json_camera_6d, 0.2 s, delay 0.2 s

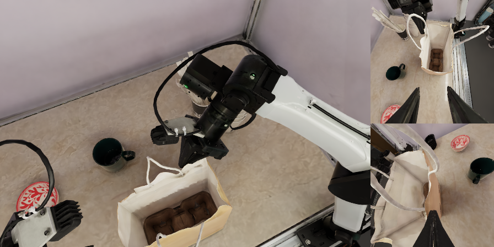R -2 85 515, -52 76 38, -37 -60 70, 2. L -173 183 386, 62 4 78, 51 74 -44, 51. Camera 762, 0 -44 -90
{"right": {"position": [-0.002, 0.085, 0.515], "rotation": [-0.769, -0.222, -0.599, -0.373, -0.605, 0.704], "gripper": 0.002}, "left": {"position": [-0.173, 0.183, 0.386], "rotation": [0.596, -0.671, -0.440, 0.509, 0.741, -0.439], "gripper": 0.051}}

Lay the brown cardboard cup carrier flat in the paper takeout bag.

{"right": {"position": [0.000, 0.085, 0.514], "rotation": [-0.778, -0.229, -0.585, -0.361, -0.599, 0.714], "gripper": 0.038}, "left": {"position": [-0.279, 0.251, 0.386], "rotation": [0.662, -0.671, -0.333, 0.582, 0.741, -0.335], "gripper": 0.087}}
